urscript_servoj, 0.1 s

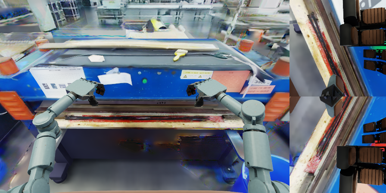R joints 139 -91 -74 -66 -130 -44 113, 630 -283 184, 9 0 -100, -100 0 -9, 67, tips -75 -65 114, -91 -145 119, -66 -154 116, -14 -81 61, 6 -92 53. L joints -113 -98 -115 73 -73 -43 -82, 636 263 184, 10 0 -100, 100 -2 10, 67, tips -76 69 111, -86 148 115, -62 157 113, -12 83 62, 8 92 53. Torso joints 187. Base. Camera 53 0 678, 78 -1 -63, 0 -100 0
servoj([2.4254, -1.5949, -1.2886, -1.1492, -2.2682, -0.7740, 1.9768]) # right
rq_move(137) # right
set_thumb([-0.075, -0.065, 0.114]) # right
set_index([-0.091, -0.145, 0.119]) # right
set_middle([-0.066, -0.154, 0.116]) # right
set_ring([-0.014, -0.081, 0.061]) # right
set_little([0.006, -0.092, 0.053]) # right
servoj([-1.9792, -1.7141, -2.0093, 1.2751, -1.2772, -0.7510, -1.4374]) # left
rq_move(139) # left
set_thumb([-0.076, 0.069, 0.111]) # left
set_index([-0.086, 0.148, 0.115]) # left
set_middle([-0.062, 0.157, 0.113]) # left
set_ring([-0.012, 0.083, 0.062]) # left
set_little([0.008, 0.092, 0.053]) # left
set_torso([0.187])
set_base([0.000, 0.000, 0.0000])

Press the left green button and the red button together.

servoj([2.4320, -1.5936, -1.2898, -1.1384, -2.2653, -0.7708, 1.9737]) # right
rq_move(126) # right
set_thumb([-0.075, -0.066, 0.114]) # right
set_index([-0.090, -0.145, 0.119]) # right
set_middle([-0.064, -0.152, 0.116]) # right
set_little([0.005, -0.092, 0.053]) # right
servoj([-1.9883, -1.7134, -2.0080, 1.2600, -1.2820, -0.7478, -1.4291]) # left
rq_move(129) # left
set_thumb([-0.075, 0.069, 0.111]) # left
set_index([-0.086, 0.147, 0.115]) # left
set_middle([-0.060, 0.154, 0.113]) # left
set_little([0.008, 0.092, 0.054]) # left
set_base([0.000, 0.000, 0.0001])
